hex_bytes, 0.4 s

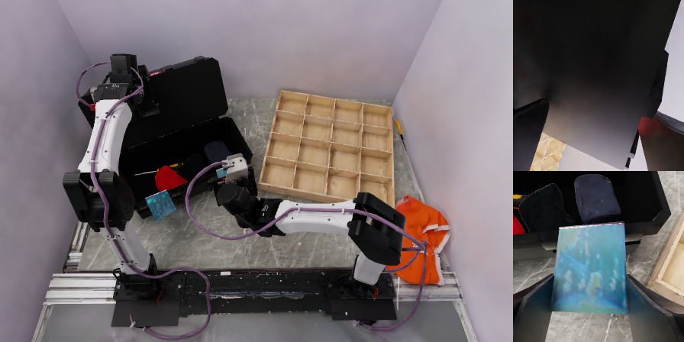R -65 808 447, -31 34 89, 94 -1 33, 65. L -317 683 695, -23 67 70, -21 -74 64, 87. Camera 956, 1 86 52, 100 -1 0

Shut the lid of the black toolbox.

8008008008008008007ED7FD8127FB7F38067FF094
